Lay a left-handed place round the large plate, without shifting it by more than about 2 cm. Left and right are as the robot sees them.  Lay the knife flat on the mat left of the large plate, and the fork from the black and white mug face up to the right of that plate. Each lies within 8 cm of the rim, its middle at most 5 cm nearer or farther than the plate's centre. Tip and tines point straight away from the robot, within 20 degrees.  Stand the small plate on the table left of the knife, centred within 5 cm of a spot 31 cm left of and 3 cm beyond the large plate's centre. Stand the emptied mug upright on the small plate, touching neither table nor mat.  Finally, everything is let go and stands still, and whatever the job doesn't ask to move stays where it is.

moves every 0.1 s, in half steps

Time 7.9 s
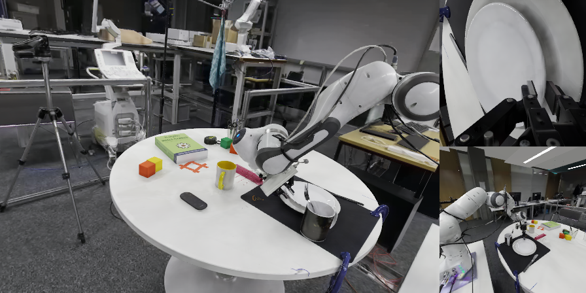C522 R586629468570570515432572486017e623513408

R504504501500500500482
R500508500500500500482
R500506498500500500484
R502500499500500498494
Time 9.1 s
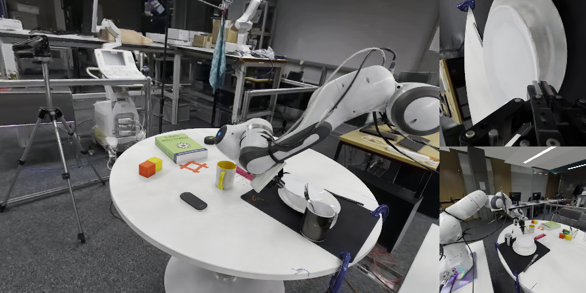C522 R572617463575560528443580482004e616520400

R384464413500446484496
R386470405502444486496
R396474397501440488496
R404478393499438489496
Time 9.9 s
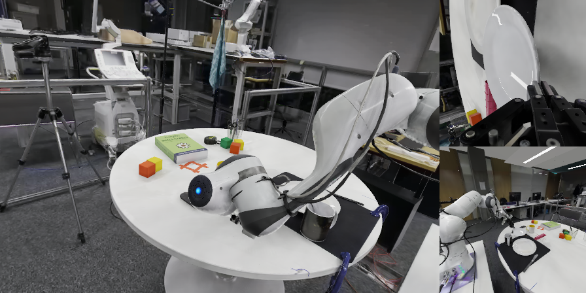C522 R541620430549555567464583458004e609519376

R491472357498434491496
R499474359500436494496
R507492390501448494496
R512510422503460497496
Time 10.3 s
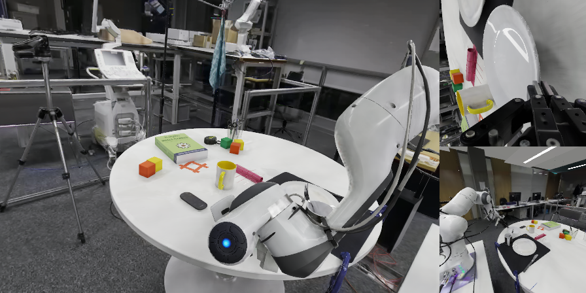C522 R535623406524555580483583447004e611511366

R517524465503478497496
R518532494502490499496
R514526510
R507520514
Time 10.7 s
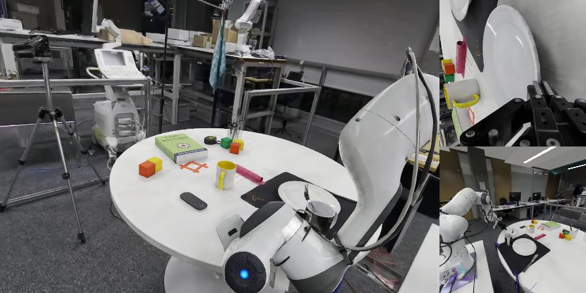C522 R537630401519555581488583446004e611512364

R503508513
R499500512
R498500510
R498502508
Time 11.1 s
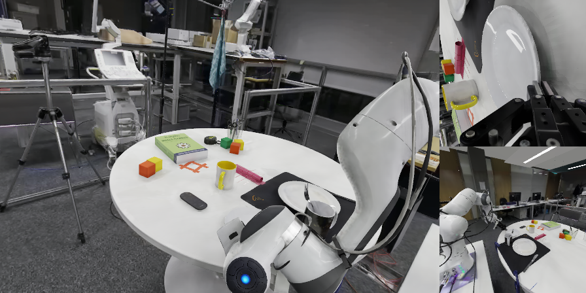C522 R538632402519554582488584447004e610513364

R498502508
R498500508
R498500508
R498498508
R496498507
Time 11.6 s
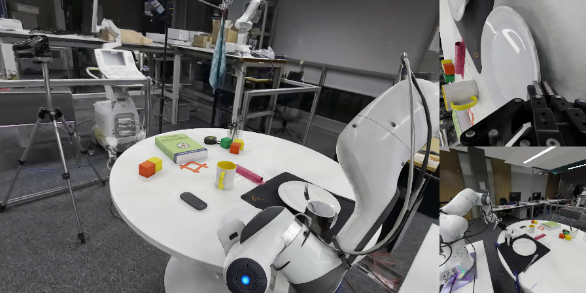C522 R538633403519554582487584448004e610513364

R497498505
R497498503
hold
hold
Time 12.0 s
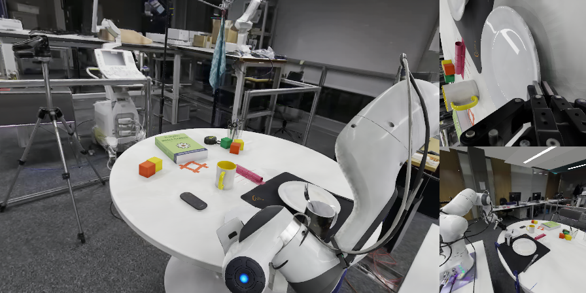C522 R537633403519554582487584448004e610514364

hold
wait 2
R500496498499498498514
R500496498499498498511
R501496496499500498510
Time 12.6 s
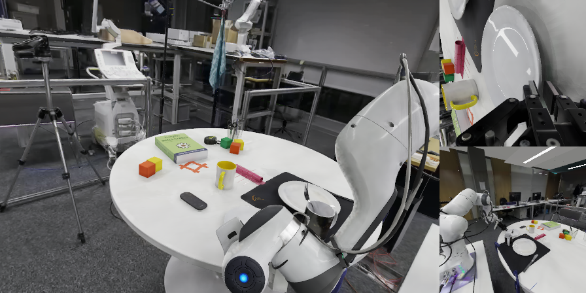C522 R537633403519554582488584447014e610514364

R501494494
R500488484
R499480473
R503454464
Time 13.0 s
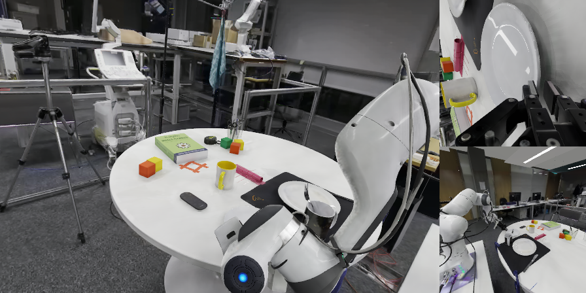C522 R536632402518555582488584446015e610513364

R508428459
R526392472
R543364486498504500500
R583362505482508506513
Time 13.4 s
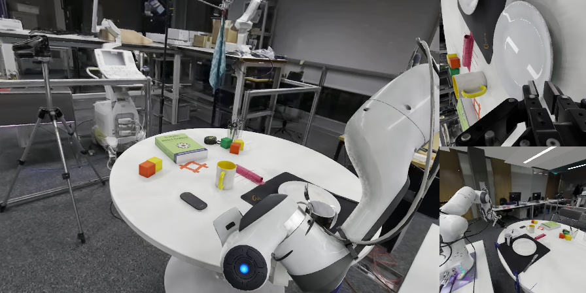C522 R534623399517554582488584447015e612509363

R621368520466512510513
R651396530449516516511
R668420539437518521500
R678440537432518524500
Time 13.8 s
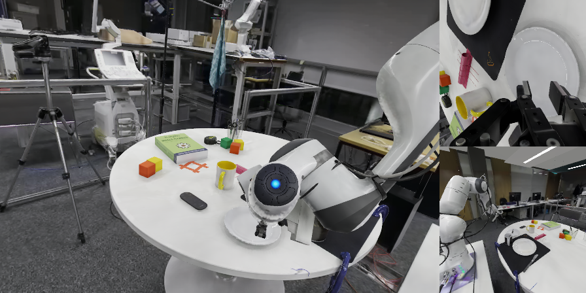C522 R547607404518573566478568430028e629485372

R682454532430518525500
R680462523429518527500
R675464518431518528500
R663466515437518527500
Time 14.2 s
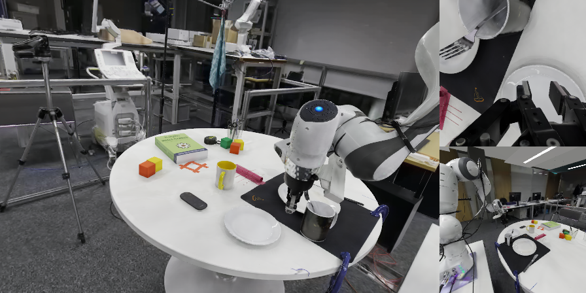C522 R565603411514592537466540415028e649470378

R650466511442518526500
R628478508453516523500
R611488510460514521500
R586506510471512515500
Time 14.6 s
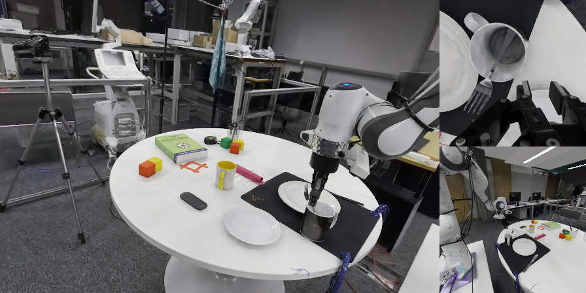C522 R582600415506599509457511410028e665463376

R566520509480510513500
R545522503489508510500
R532522498494506507500
R520514493497506503500
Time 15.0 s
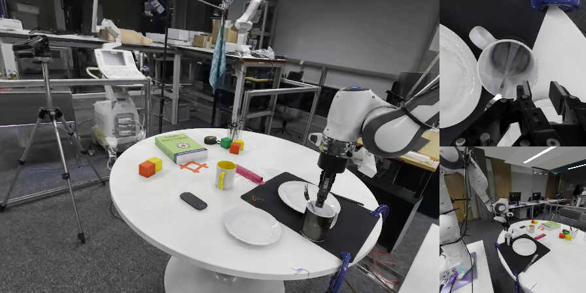C522 R589603417502600501455502411028e667462376

R515508491497506503500
R512506493497506503500
R512504493497506503500
R512504495497506503500
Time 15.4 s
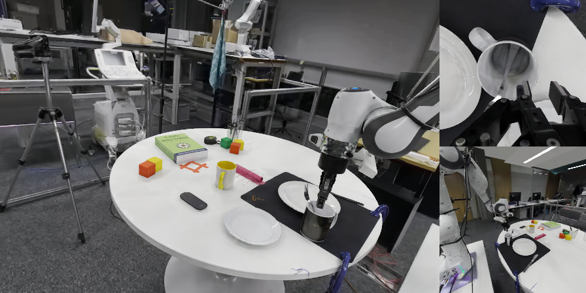C522 R589603417502600501455501411028e668462376

R512504495497506503500
R512504495
R509502496
R507498498
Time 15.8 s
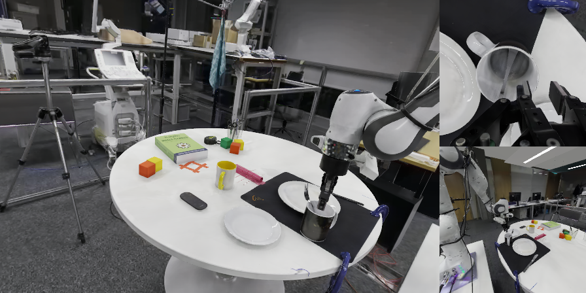C522 R590604416501600499453500412028e668462376

R503494497
R500492498
R499494498
R500496498
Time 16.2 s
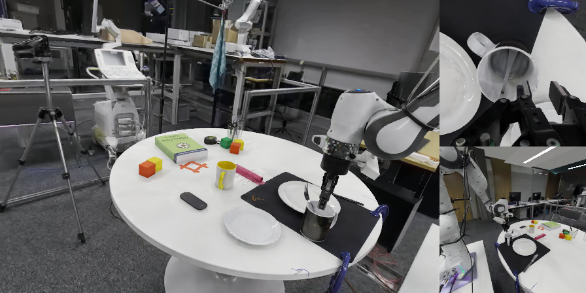C522 R590603416500600500453500412028e668462375

hold
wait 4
R498514500
R497528497
R495552497
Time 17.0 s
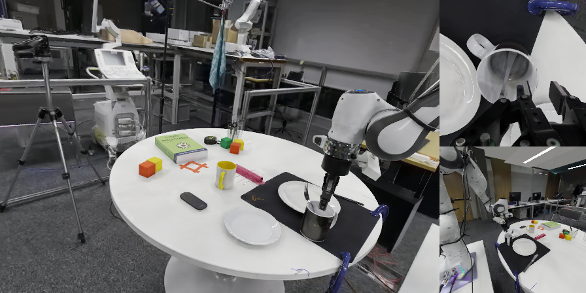C522 R591604416500600500453500412028e668462375

R492572498
R492580500
R491580504
R490566506
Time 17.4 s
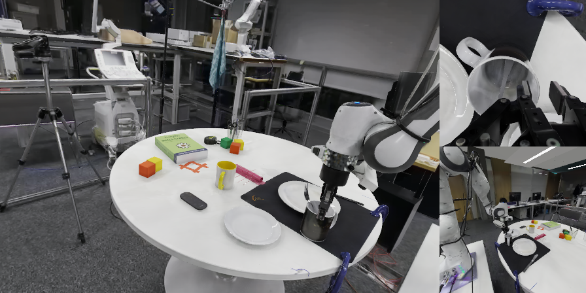C522 R591613415500600499453499411028e663464379

R490552508
R488534507
R486522507
R485514509
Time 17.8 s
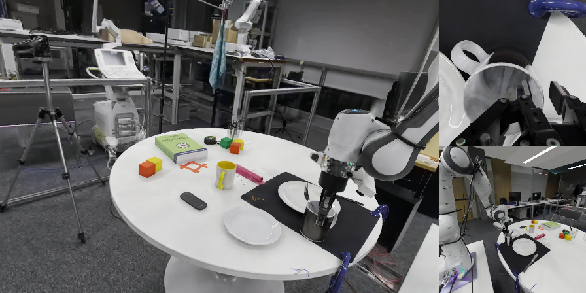C522 R592617415500600499454499411028e660465382

R483512508
R486512507502502499472
R488510505502502499472
R493508504500502498474
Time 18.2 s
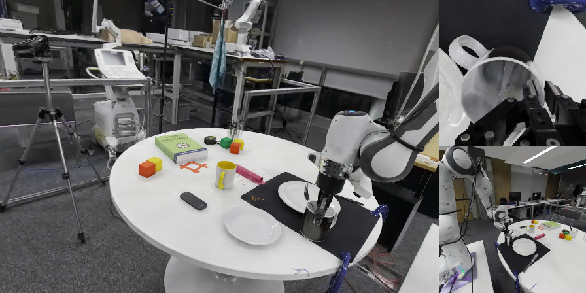C522 R590618415500600500453500412016e658466383

R498504501500500500484
R500500502500500500494
R502500499500500500494
R502500499500500500494
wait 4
R502486499
R502472499
R500436500
R498400500
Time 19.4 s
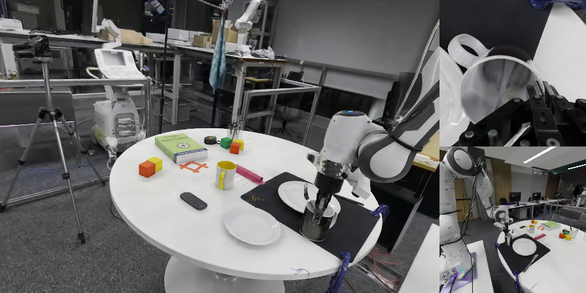C522 R589617416500600500453501412005e658466382

R478378498
R455366497500502500494
R414390490498504501494
R382420486498508501494
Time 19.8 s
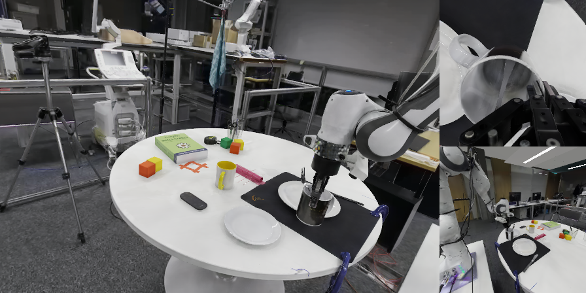C522 R584605418500600502452502412005e664463378

R353450485496512499494
R334474487495514497494
R323490492495514497494
R316498501495514495494
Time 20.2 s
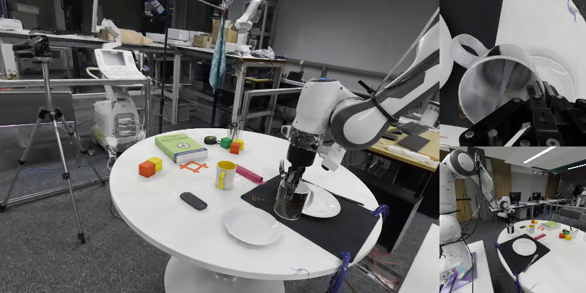C522 R560599416498600502446501416005e654468382

R332512503495512495494
R346522504495510495494
R389542505497508495494
R425558504497506495494
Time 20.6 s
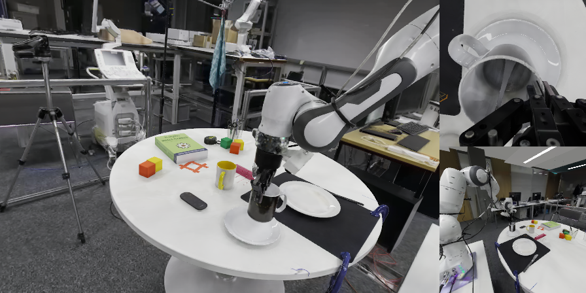C522 R541606416499600501442500418005e639478388

R458558504499504496494
R476552504
R483532504
R483514504
